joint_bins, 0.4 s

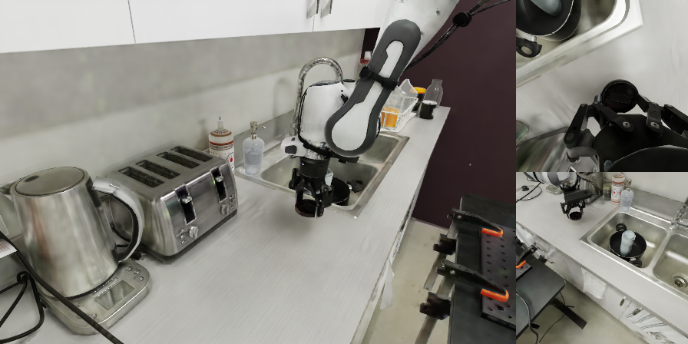R joints -18 39 11 -125 -17 163 -58, 534 -38 54, 0 2 -100, -90 43 1, 78. Camera 284 617 526, 48 -75 -46, -84 -54 2

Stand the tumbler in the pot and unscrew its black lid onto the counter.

149 130 123 121 126 138 147 108
